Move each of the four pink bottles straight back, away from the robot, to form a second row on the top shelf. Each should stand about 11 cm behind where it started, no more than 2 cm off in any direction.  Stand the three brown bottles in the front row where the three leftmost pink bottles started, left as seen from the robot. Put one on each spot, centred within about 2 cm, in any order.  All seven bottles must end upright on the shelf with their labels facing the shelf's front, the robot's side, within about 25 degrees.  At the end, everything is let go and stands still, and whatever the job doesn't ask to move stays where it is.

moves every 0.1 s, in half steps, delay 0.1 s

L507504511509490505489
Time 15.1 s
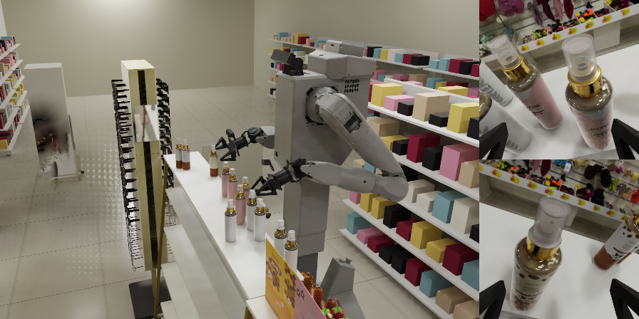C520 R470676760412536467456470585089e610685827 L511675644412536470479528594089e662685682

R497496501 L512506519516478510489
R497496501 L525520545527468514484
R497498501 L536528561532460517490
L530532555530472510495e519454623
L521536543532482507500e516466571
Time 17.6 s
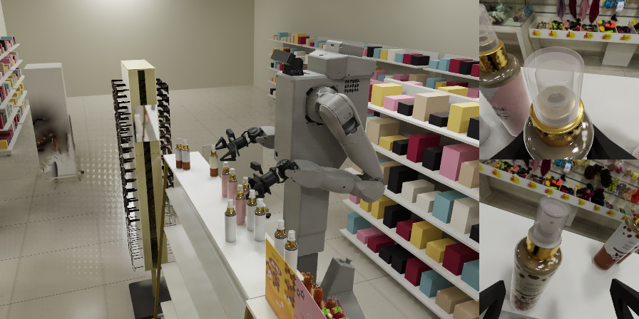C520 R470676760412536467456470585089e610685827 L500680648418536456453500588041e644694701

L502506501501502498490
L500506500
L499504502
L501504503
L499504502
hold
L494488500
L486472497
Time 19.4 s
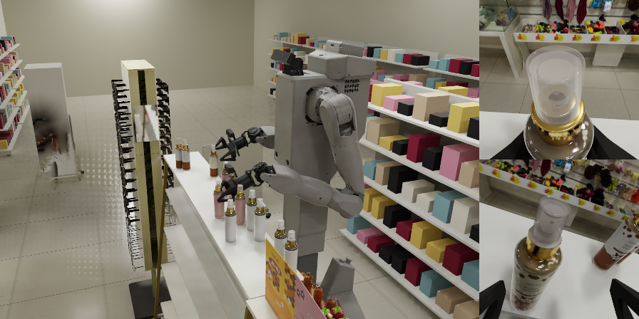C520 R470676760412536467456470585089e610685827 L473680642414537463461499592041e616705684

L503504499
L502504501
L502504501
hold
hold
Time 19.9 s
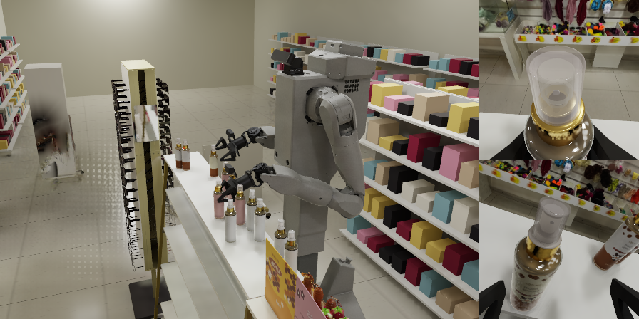C520 R470676760412536467456470585089e610685827 L473680642414536463461499592041e616705684

hold
hold
L500502500500500500521
L500502500500500500521
L509498503500500500514
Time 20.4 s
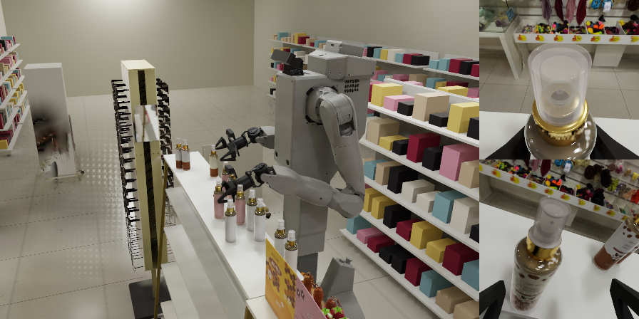C520 R470676760412536467456470585089e610685827 L473682642415537464461500592052e617705684

L516482508
L537482515
L555486519
L586486526502498501500e594472509
L607484527503496499500e616460515
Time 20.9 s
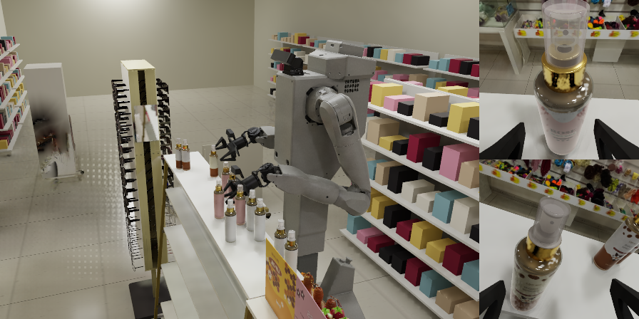C520 R470676760412536467456470585089e610685827 L482682645415539464461500592059e627702686

L613482516501494498500
L616484502501492498500e618444526
L595480476500488500496e595450520
L580478454499486504500e571458516
L544478452497488508500
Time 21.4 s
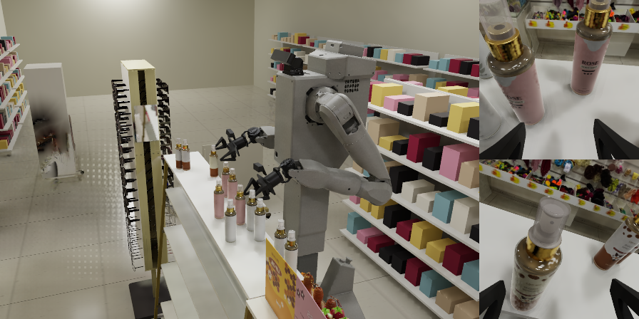C520 R470676760412536467456470585089e610685827 L506681644419542458454500589057e649693690

L516482461497490509500
L498484480497496508500
L498488495
L496488499
L496486499
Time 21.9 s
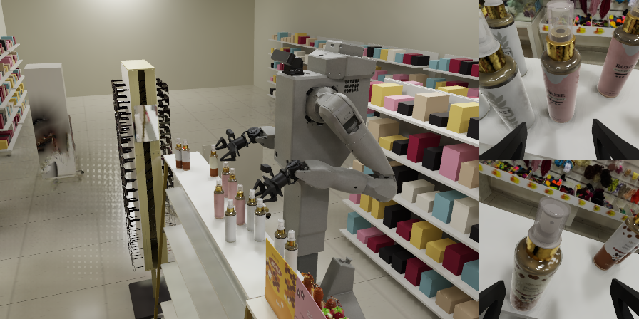C520 R470676760412536467456470585089e610685827 L511679637421539453449501586055e654690691

L496486499
L496486499
L496490499
L498494499
L498496499
L498496499
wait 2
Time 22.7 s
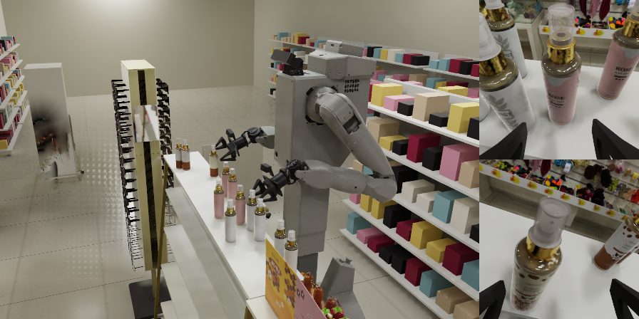C520 R470676760412536468456470585089e610685827 L510678637420538453449501586055e653691691

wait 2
L477500492
L457500483
L436498469
L431500461499502502500
L442498465
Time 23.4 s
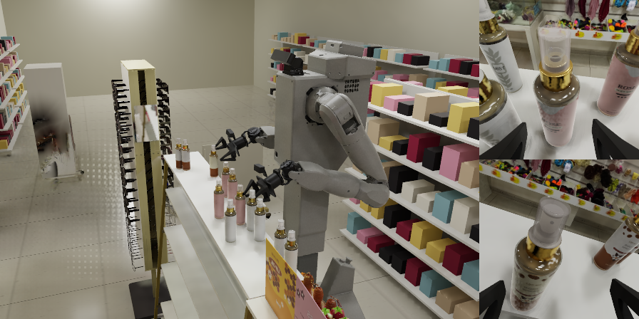C520 R470676760412536468456470585089e610685827 L502678633420537454450500587055e644696687

L459498473e457518453
L479502486500502500475e484506461
L494502492499502497475
L501504498499500497488
L501506498501498498490
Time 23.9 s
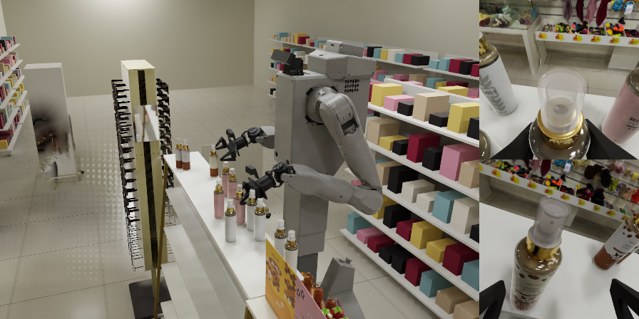C520 R470676760412536468456470585089e610685827 L495677629418536455451500587041e636700679

L502506501501500498490
L502506501501500498491e504498495
L502506501
hold
hold
hold
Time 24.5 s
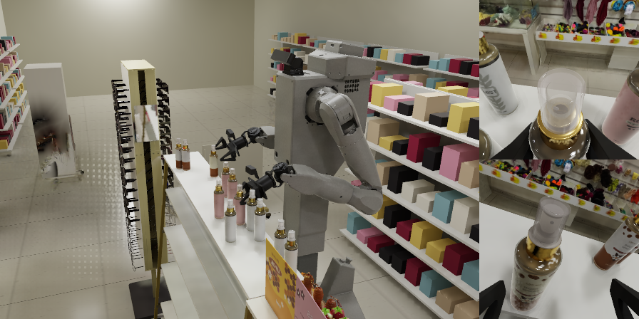C520 R470676760412536468456470585089e610685827 L495677629419536455451499587040e634700679

L494486498
L487472495
L459474490500494500490
L432476483498490506490
L406478472499492508490e391526466
L398480458500496506490e387518446
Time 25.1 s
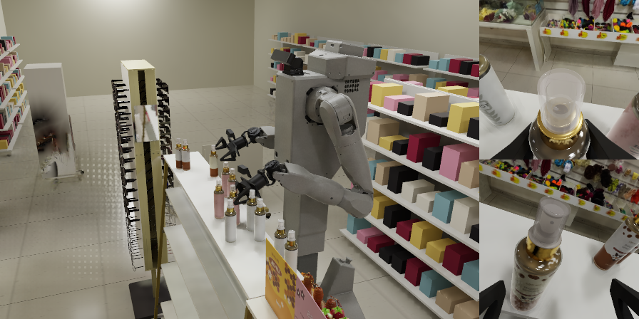C520 R470676760412536468456470585089e610685827 L486677627422539452448501585040e623703678

L416486456
L436490459496504505490e448500437
L466502476498504506490e488496449
L488512485
L498510495
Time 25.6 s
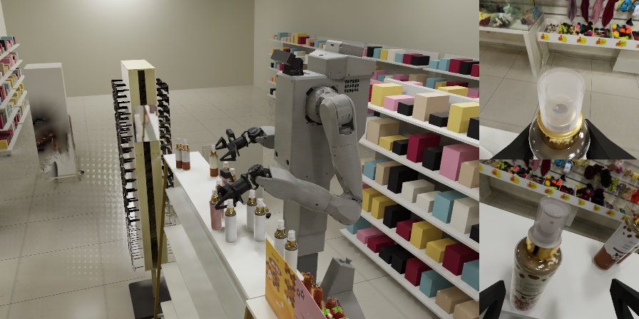C520 R470676760412536468456470585089e610685827 L471677619421537452448500586040e609705666

L499506502
L501504503
L501504503
hold
hold
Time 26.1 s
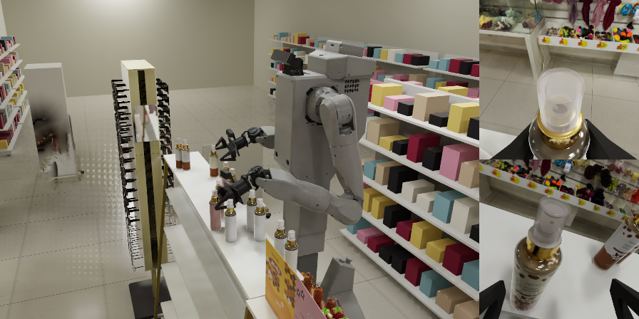C520 R470676760412536468456470585089e610685827 L471677618420536451448500585040e610705666

hold
L500502500501502498514
L500502500501502498514
L510500508500500500510
L519490511e526494486
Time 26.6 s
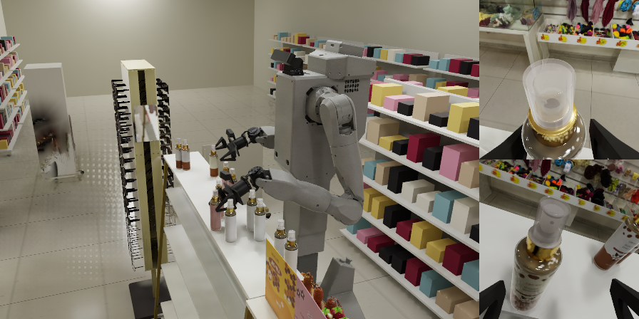C520 R470676760412536468456470585089e610685827 L471679619421538452449500586051e611705666

L543492528499496502500e549492498
L562488536497494501500
L589492554499488502500
L602498578501484503500
L600504602502500501509
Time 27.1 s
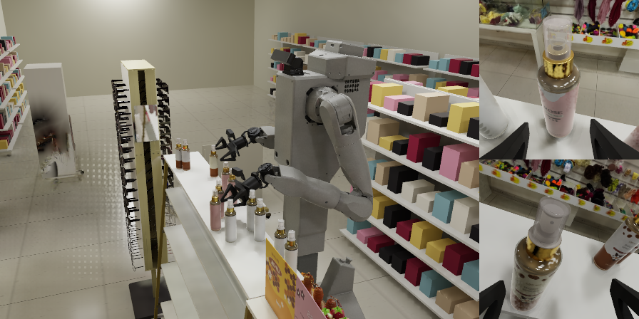C520 R470676760412536468456470585089e610685827 L485678627424537447443501582052e624702670

L593506617504518501509e640448517
L572506635503542499511e641434454
L558508651499560496507e629426409
L544508653500562494505e595434402
L535508643500556494500e563448410
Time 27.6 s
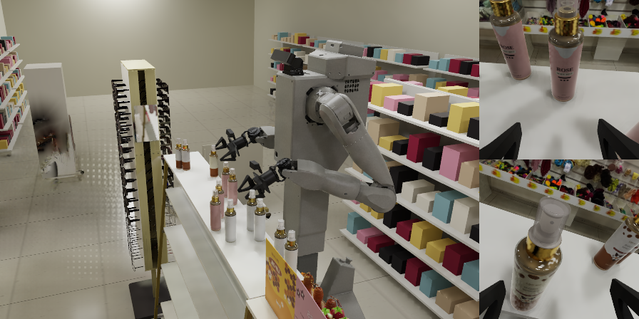C520 R470676760412536468456470585089e610685827 L500681655415540466463499593065e649693671

L523502610499542496500e533466429
L514496564498526499500
L502490518497508501500
L499490504
L496490499
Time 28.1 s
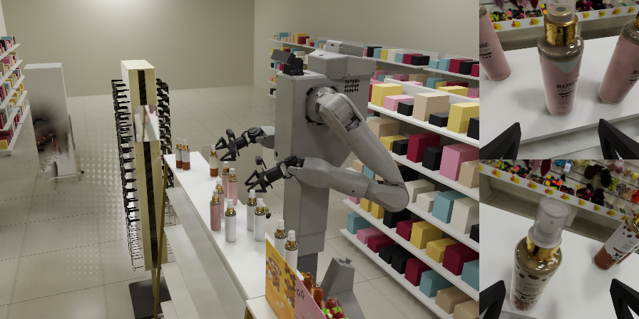C520 R470676760412536468456470585089e610685827 L505683675410543489488500599066e657686658

L496490499
L497490497
L496490499
L496490499
L496494499
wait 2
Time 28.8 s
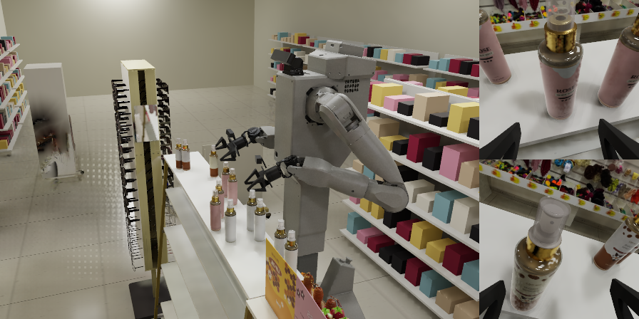C520 R470676760412536468456470585089e610685827 L504682675410542489488500599066e656687658

hold
L478500497
L457500496
L431496493
L418498493
L431496493e418536486
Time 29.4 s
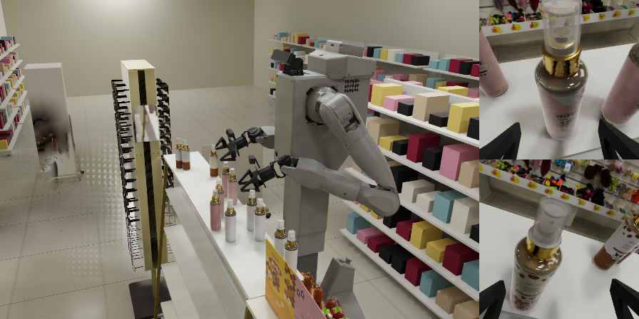C520 R470676760412536468456470585089e610685827 L495682674410542489488500599066e647692659

L449494495e440522479
L477498494497502501464
L493500495497500501464
L501504498498500499478
L502506501501500498490e499498491
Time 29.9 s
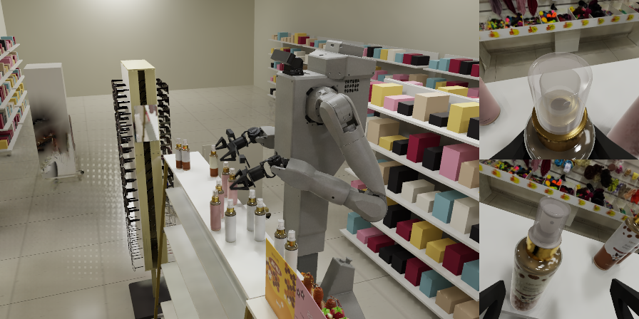C520 R470676760412536468456470585089e610685827 L487680674409541490489500599041e635697657

L502506501501500498490
L502506501499500497490
L500506500
L500504500
L500504500
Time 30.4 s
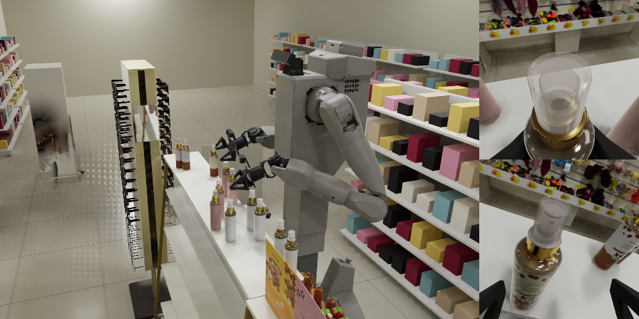C520 R470676760412536468456470585089e610685827 L487680674409541490489500599041e635697656

L500504500
hold
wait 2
L494488498
L487472495500502500490
L458474486499506502490e444510466
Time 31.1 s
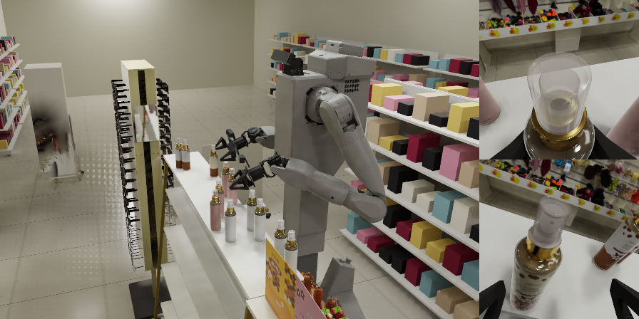C520 R470676760412536468456470585089e610685827 L486680674410542490489500599041e633697655

L432474476501506504490e422510450
L404474460497506508490
L390476456497508508490
L409484464500506506490
L429490473500504506490e434490445
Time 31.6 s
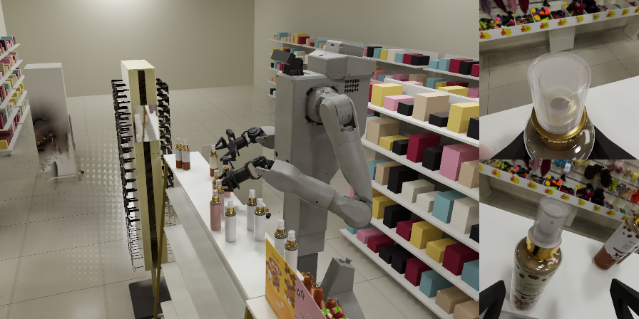C520 R470676760412536468456470585089e610685827 L468680667410544496495500600040e615699647

L460502486500502506490e469484449
L483510494
L496508494
hold
hold
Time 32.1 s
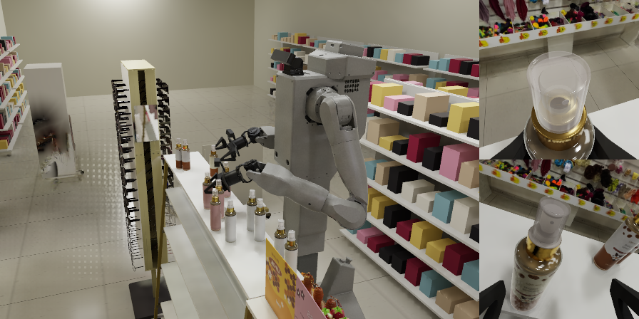C520 R470676760412536468456470585089e610685827 L461680665409540497497500600040e608698639

hold
L500502500500502500523
L500502500500500500523
L510500501500500500516
L521490505e516484467
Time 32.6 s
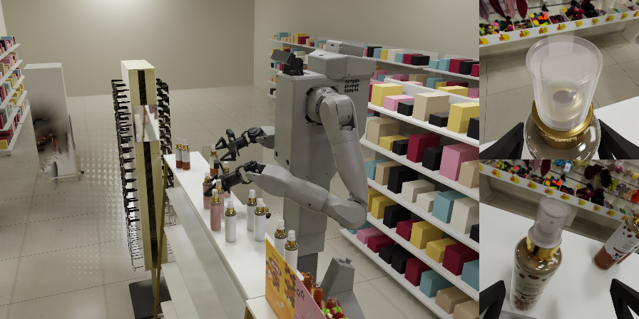C520 R470676760412536468456470585089e610685827 L461682664409542497497500600060e609697639

L542490506e537476460
L559486506
L584488521499502504500
L603494544
L611498566501506503500
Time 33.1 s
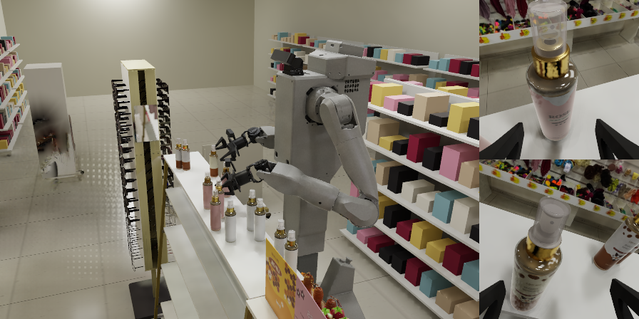C520 R470676760412536468456470585089e610685827 L474681668409541498498500600061e621693634

L609498576499508502500e592462490
L587496585501514503507e563464482
L561494580501520503507
L530490559501520504500
L513490543500520506500
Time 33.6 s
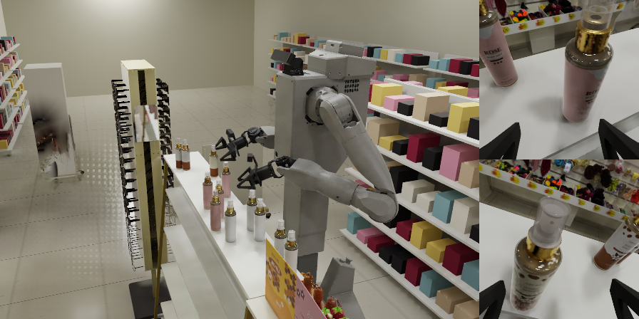C520 R470676760412536468456470585089e610685827 L496683688409541509509499600067e638685632

L504490520499512504500
L497488503
L494488498
L494486498
L496488499
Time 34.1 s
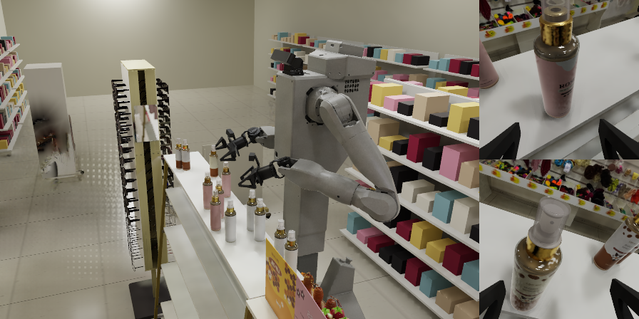C520 R470676760412536468456470585089e610685827 L498683692410540516517500599067e638683628

L496488499
L496490499
L498492499
hold
hold
hold
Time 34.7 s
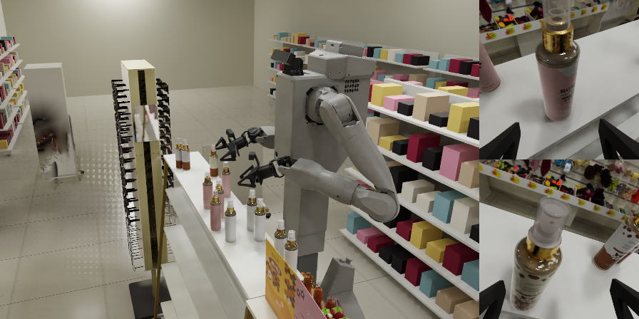C520 R470676760412536468456470585089e610685827 L497682692409539515517500599067e636685629

hold
L478500503500496500500
L456500506500492500500
L430498512502488501500
L420498512502486501500
L431496510501492503500
L449494508
